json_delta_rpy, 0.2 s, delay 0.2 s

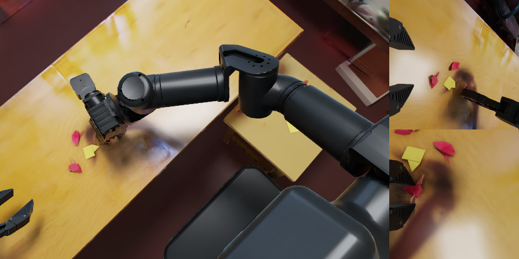R 501 76 20, 11 19 -98, -17 -96 -20, 28. L 505 344 113, 24 -66 -71, -94 -34 0, 56. Camera 198 21 904, 16 -16 -97, -69 -72 0

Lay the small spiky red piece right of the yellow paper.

{"right": {"grip": 0.44}, "left": {"grip": 0.53}}
